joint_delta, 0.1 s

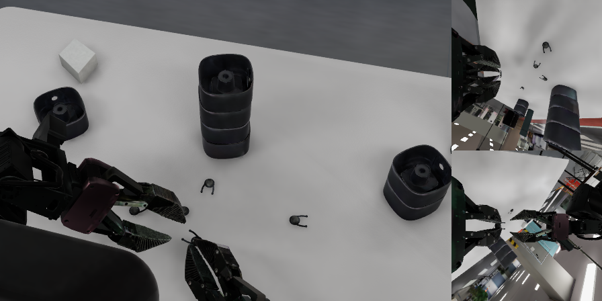R joints -24 -48 80 -103 5 0 -33, 396 -7 77, 75 64 -14, 54 -49 68, 10. L joints -10 23 -14 -97 142 39 68, 407 31 97, 18 -73 -67, 54 -49 68, 34. Camera -13 -144 951, 55 13 -83, 23 -97 0

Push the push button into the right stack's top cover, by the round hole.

R500500500500500500500490 L494497495515498510492499
